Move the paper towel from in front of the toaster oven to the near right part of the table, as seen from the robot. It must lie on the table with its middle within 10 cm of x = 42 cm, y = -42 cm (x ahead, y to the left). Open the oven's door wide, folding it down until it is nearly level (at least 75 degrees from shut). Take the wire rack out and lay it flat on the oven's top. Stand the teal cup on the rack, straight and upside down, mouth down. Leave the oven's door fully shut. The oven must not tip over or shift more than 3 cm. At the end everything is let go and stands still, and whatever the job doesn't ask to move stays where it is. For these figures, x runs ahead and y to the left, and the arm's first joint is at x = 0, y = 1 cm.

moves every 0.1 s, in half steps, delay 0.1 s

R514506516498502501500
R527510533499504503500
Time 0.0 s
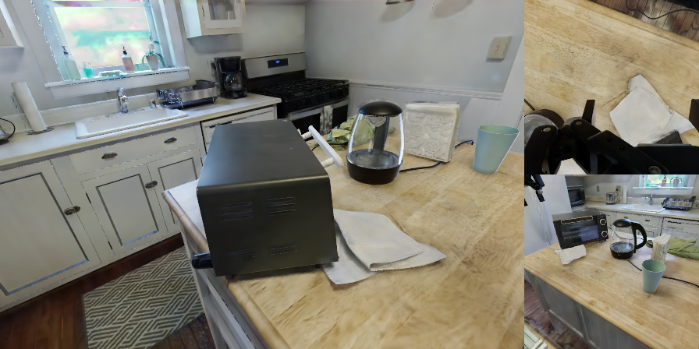C527 R587516326511598516443519420087e663450229

R560522569496510506490
R588530606496514506490
R613536631494516507486
R621540641494518507494
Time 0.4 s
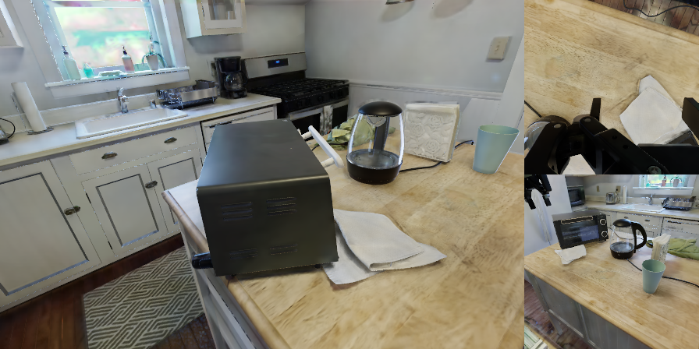C527 R597519337508599513436515424076e661448232

R619540643492518507488
R618534644493516505493
R616530647493516505487
R617528649493516503493
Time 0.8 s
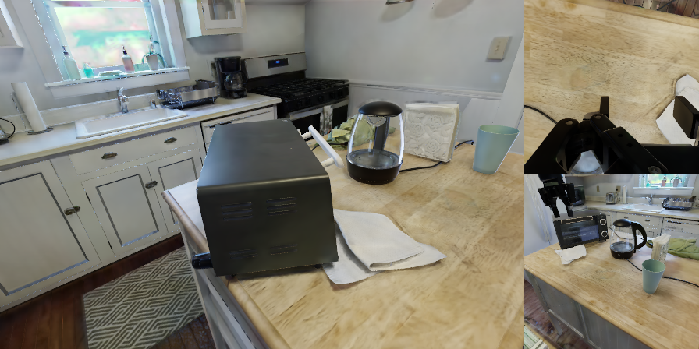C527 R615526356503600508428508431062e657445240

R618532650493516503488
R617534653491516503494
R614536652491518505488
R613538654490518508493
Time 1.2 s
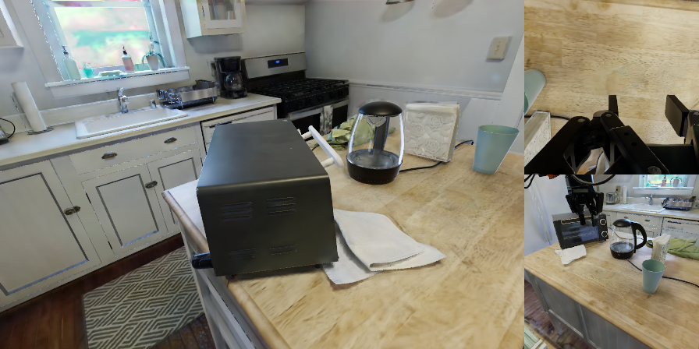C527 R630530373501600505423504437049e651442254

R611542655490518508487
R614546656490518508493
R614552658491516505495
R614556658491516505500
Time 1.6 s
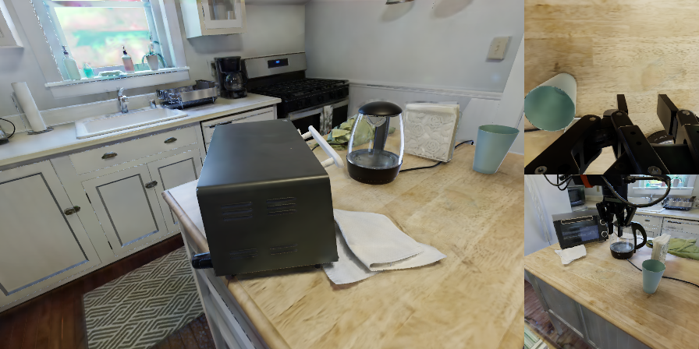C527 R647537392495600501416497446035e643442275

R613564654489516504500
R611570651487516505500
R600572638489514506500
R590572627489512506500
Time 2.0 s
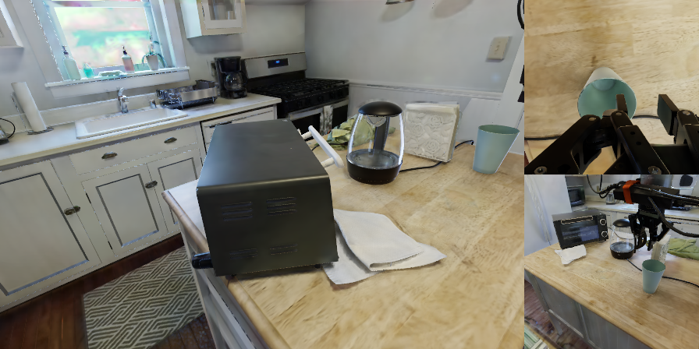C527 R665548413492600498410492456035e638453301

R565558600491508505500
R543540576493504505500
R521518552
R506500532
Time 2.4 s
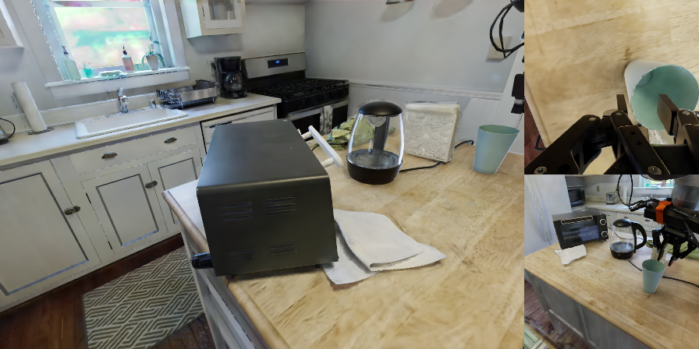C527 R674557424491599495408490461035e638464317

R499488520
R496484512
R499486509
R498490507
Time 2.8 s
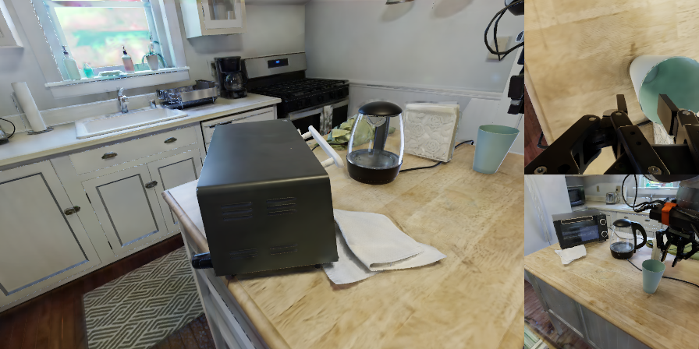C527 R674557426491599495409489461035e639467319

R502494506
R501498504
hold
hold
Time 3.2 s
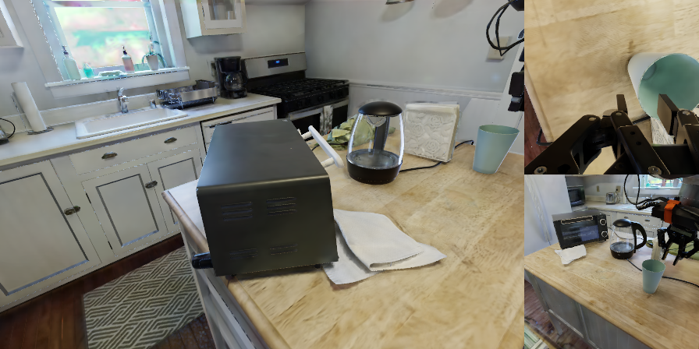C527 R674556427489599495409488460035e640467320

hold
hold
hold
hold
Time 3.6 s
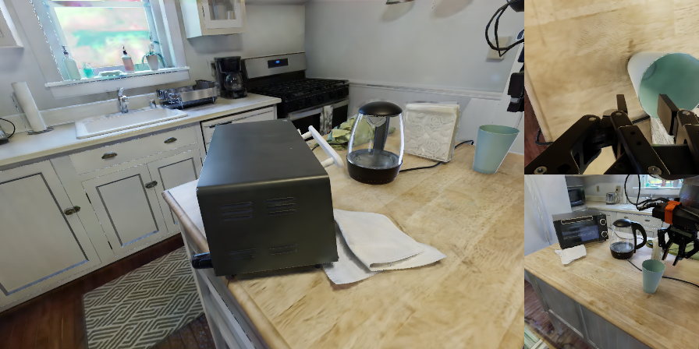C527 R674556427489599495409488460035e640468320

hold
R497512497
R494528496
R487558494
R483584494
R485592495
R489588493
